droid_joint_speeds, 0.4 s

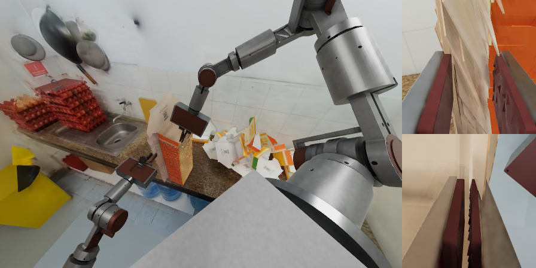R joints 37 69 -44 -97 132 41 103, 452 -218 510, 15 34 -93, -79 -52 -32, 2. L joints -99 -96 144 -99 -5 28 10, 535 -81 400, 55 -82 -16, -83 -54 -15, 16. Torso joints 329. Base. Head -36 43. Camera 49 -36 951, 59 -43 -68, -58 -81 1

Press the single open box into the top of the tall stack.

[-0.02, 0.07, -0.01, 0.06, 0.02, 0.06, 0.02, 1.00, 0.00, 0.00, 0.00, 0.00, 0.00, 0.00, 0.00, 0.83, 0.000, 0.000, 0.000, -0.002, 0.00, 0.00]
